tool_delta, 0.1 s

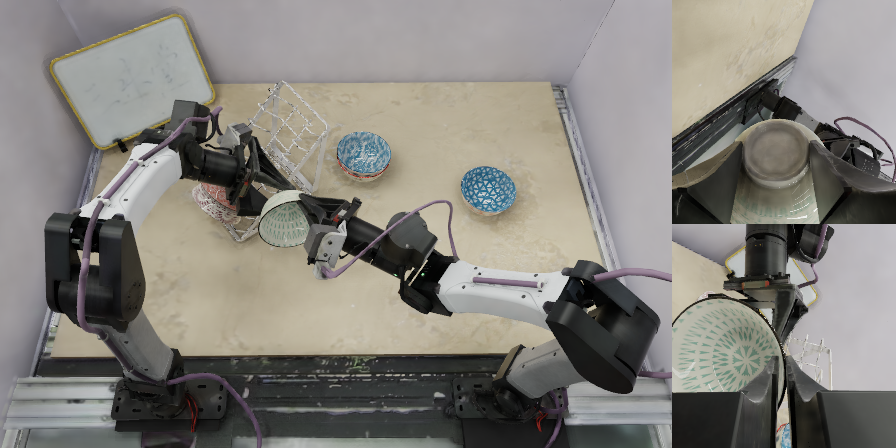R -48 704 431, -89 -9 44, 34 -77 54, 5. L -92 762 477, 87 49 6, 45 -84 31, 52. Camera 963, 1 87 48, 100 -1 0

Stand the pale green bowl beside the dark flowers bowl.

R501501500500500501495 L498500501499499500460
